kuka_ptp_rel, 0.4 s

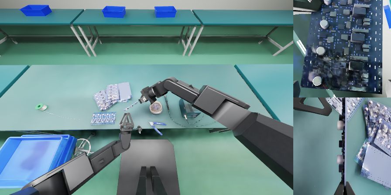R joints -41 17 63 -82 16 58 0, 488 62 202, -3 69 -72, 72 52 46, 2. L joints -6 -25 -53 73 -110 29 -68, 400 148 166, 96 -3 29, 28 40 -87, 89. Torso joints 0. Base. Camera 220 26 702, 50 -1 -87, 0 -100 1

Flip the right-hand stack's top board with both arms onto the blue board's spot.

R: PTP_REL {A1 -0.09, A2 0.12, A3 0.00, A4 0.00, A5 0.00, A6 0.00, A7 0.00}
R: GRIP(0.0)
L: PTP_REL {A1 -0.11, A2 -7.14, A3 0.20, A4 0.86, A5 2.28, A6 6.85, A7 2.32}
L: GRIP(90.2)
